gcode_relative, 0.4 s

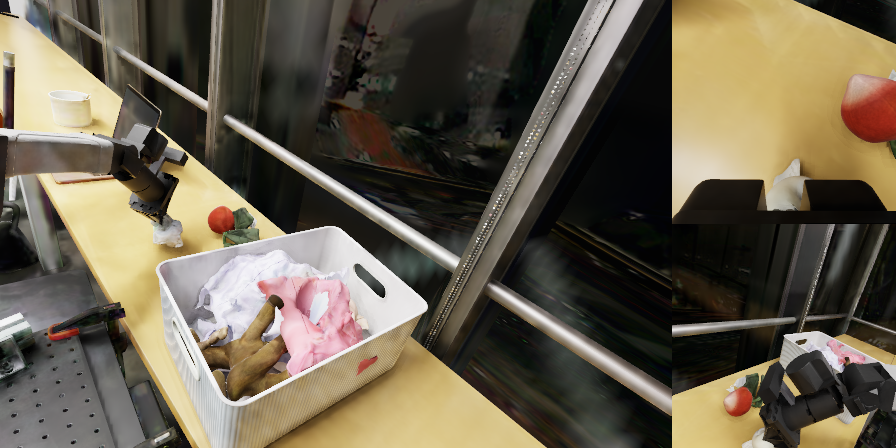R 485 391 54, 52 42 -75, 63 -78 0, 3. Camera 281 -387 560, 62 62 -49, 77 -60 22

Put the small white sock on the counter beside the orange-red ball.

G91 G1 X0.3 Y0.7 Z-0.4 A0.1 B-0.1 C0.2 S0.0
